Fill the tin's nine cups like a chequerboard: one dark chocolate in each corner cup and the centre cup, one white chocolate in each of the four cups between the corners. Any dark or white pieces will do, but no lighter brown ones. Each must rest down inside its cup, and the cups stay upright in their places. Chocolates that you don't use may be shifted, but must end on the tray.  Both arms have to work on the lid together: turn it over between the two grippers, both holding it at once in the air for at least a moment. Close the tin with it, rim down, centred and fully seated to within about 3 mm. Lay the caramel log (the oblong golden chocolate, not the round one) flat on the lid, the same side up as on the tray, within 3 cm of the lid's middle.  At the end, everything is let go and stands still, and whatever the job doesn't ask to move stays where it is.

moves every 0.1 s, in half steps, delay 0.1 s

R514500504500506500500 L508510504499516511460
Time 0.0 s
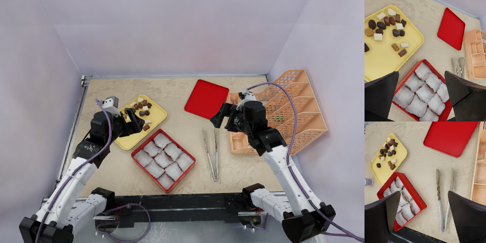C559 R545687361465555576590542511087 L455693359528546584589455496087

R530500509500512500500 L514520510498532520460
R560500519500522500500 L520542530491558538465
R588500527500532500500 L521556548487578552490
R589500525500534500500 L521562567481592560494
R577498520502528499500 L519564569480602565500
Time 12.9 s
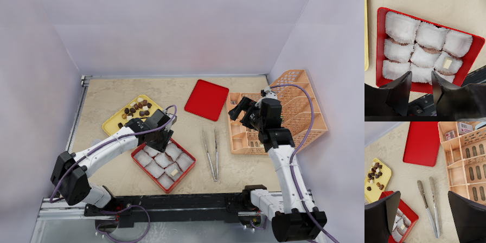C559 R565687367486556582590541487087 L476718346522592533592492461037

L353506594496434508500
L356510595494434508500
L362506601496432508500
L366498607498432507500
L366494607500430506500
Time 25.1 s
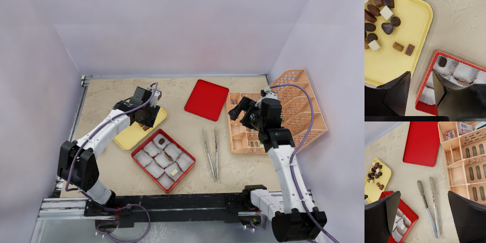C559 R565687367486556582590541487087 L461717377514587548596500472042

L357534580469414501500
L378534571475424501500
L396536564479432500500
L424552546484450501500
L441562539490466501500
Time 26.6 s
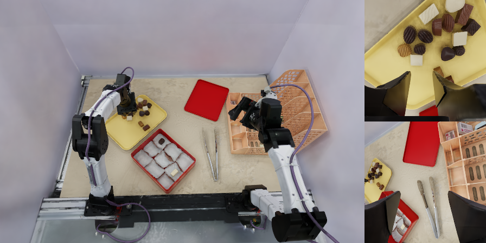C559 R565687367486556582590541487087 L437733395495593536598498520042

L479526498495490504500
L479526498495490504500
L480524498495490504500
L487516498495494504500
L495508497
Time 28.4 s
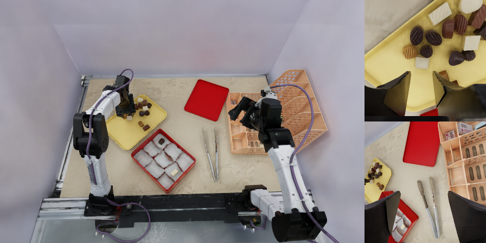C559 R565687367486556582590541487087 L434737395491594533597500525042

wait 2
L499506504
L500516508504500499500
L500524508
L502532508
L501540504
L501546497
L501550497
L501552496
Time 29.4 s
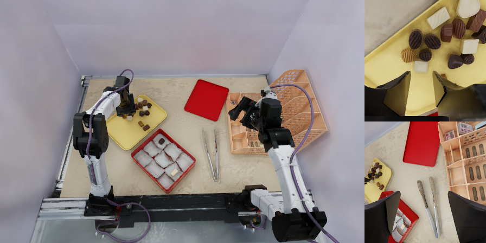C559 R565687367486556582590541487087 L434739396491593536597499525042

L500548494
L502544493496500499500
L500536494
L501532496
L501528496
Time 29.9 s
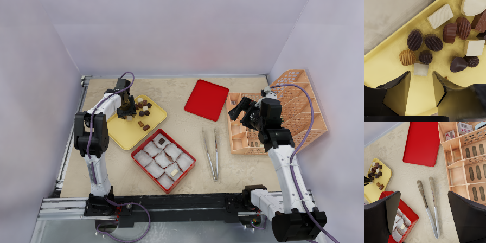C559 R565687367486556582590541487087 L434742396491593535597500525042

L501528496
L501528496
L501528496
L500526494
L500518494
L501506497
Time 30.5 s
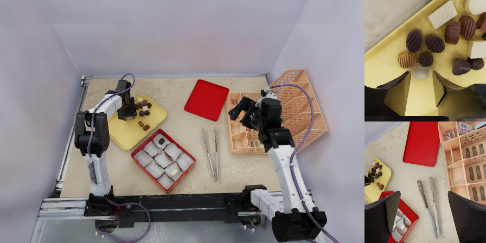C559 R565687367486556582590541487087 L434745395491594533597500525042

hold
hold
hold
hold
hold
L499498498500500500470
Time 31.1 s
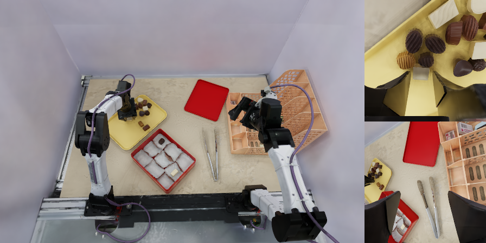C559 R565687367486556582590541487087 L434746395491594534597500525042

L499496498500500500470
L499496498500500500479
L500496500500500500486
L500496500500500500486
L500496500500500500486
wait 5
L499482504502500499490
L501466510504500501490
L502440512504506501490
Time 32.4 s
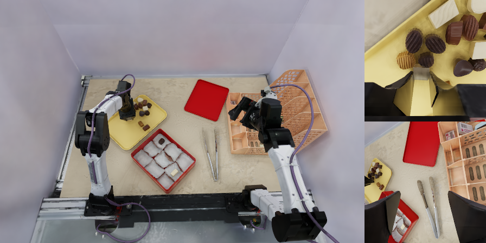C559 R565687367486556582590541487087 L434746395491594533597500525028

L501412516506510500490
L510380497504526501490
L518360471498540501490
L545374423498556501490
L571398390498568501490
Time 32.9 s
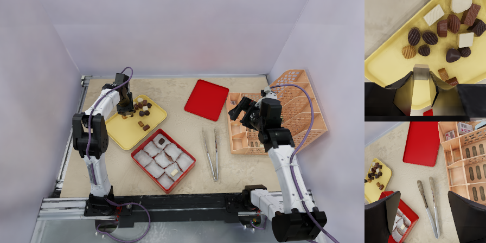C559 R565687367486556582590541487087 L435728394495593535599500513028

L594440350494572502490
L609470330490574501490
L600490322486568502490
L586496318484562503490
L580494325487554504490
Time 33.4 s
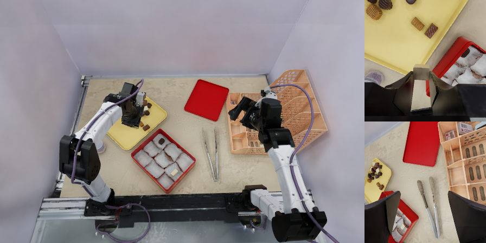C559 R565687367486556582590541487087 L452720363509595530596500472028

L578490327489546504490
L575490343493544504490
L570492355495542506490
L567510393503536501490
L567528427507530496490
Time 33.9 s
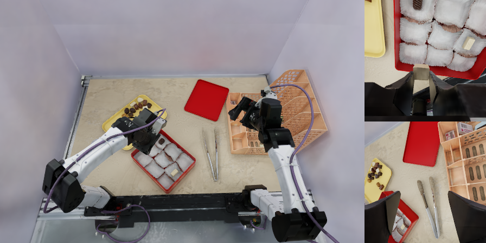C559 R565687367486556582590541487087 L469717333518596523580499440028

L548558464509514495490
L537572493511504495490
L524580509511498495490
L517580516509498495490
L515568516508500498490
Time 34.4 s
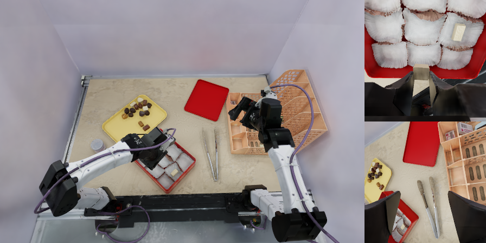C559 R565687367486556582590541487087 L472730326520596521575499434028

L512558513
L513544515506500498490
L510538514506500498490
L508536512
L505538509
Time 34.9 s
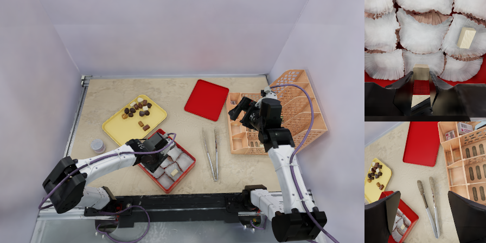C559 R565687367486556582590541487087 L473739326520596522575499434028

L499532503501500502490
L496528495497500503490
L497518497
L499514498
L500512500
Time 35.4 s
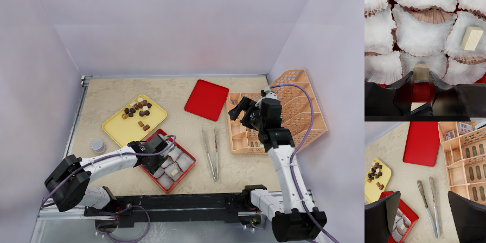C559 R565687367486556582590541487087 L472742325519596521575500434028

L500512500
L500512500
L502512499
L500510500
L501506502
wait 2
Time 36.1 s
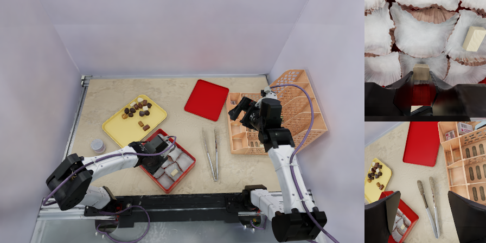C559 R565687367486556582590541487087 L472743325519596520575500434028

hold
hold
hold
L499500498499502503514
L500500500499502503509
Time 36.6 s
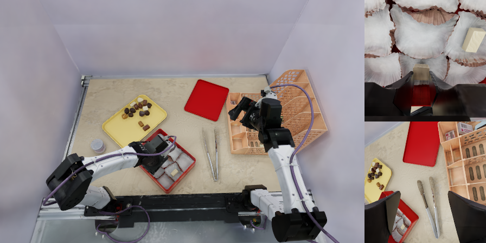C559 R565687367486556582590541487087 L472743325519596521575500434028

L500500500499502503507
L500496500
L501478502
L501462502
L501416502
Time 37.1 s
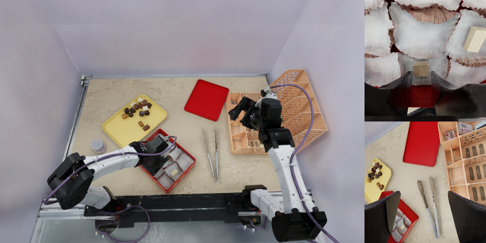C559 R565687367486556582590541487087 L472743325517597519575500434036

L503376503
L495354510501504497508
L480358510499508503508
L461406550497520503506
L450446589499530503500
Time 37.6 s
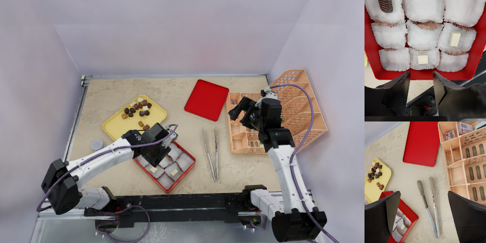C559 R565687367486556582590541487087 L474719331522595524573500432043

L442486631498534501500
L448504650500536500500
L455508658501536496500
L459504664503536491500
L461500665505534488500
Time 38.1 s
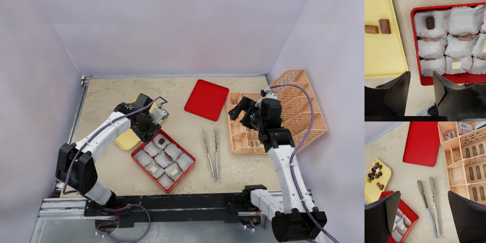C559 R565687367486556582590541487087 L461720361522595520566500425043

L460500661505532488500
L463502652505530488500
L467504642503528491500
L478520618505522490500
L487536598506516492500
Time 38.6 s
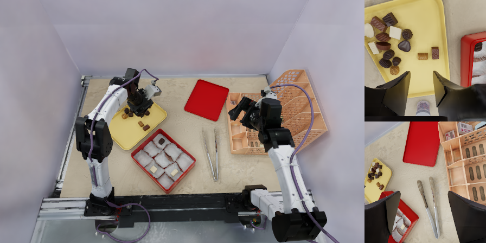C559 R565687367486556582590541487087 L452722397529593523557503418043

L494554556502512493500
L502558539502508493500
L505546522502504493500
L507536515502502493500
L506528505500502494500
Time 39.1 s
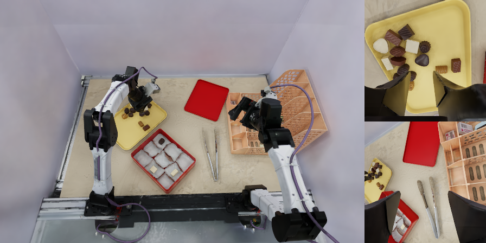C559 R565687367486556582590541487087 L451733403530593521554502416043

L504524501498502494500
L504518499498502494500
L504512501498502492500
L504510501498502494500
L504510501498502494500
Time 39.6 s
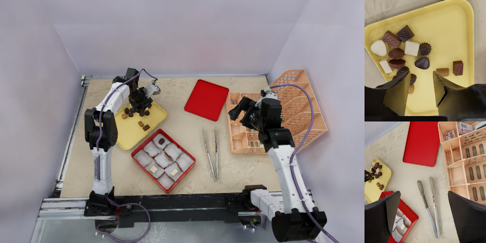C559 R565687367486556582590541487087 L451735403530593521553502415043

L504508501498500494500
L504506501498500494500
L504504501
L502504499
hold
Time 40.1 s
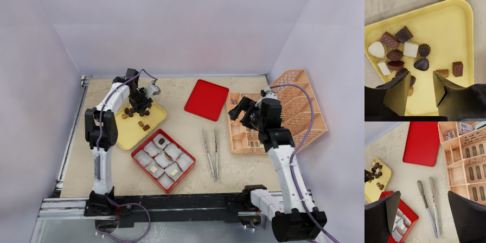C559 R565687367486556582590541487087 L451736403532593520553500415043

hold
hold
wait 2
L501508504502504499500
L502518508502508499500
L502526508502506499500
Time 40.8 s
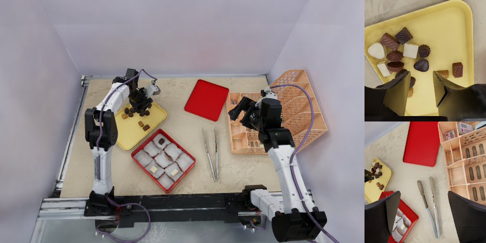C559 R565687367486556582590541487087 L452736404533592520553500415043

L499532504
L499534503
L499530503
L499528503
L498528501
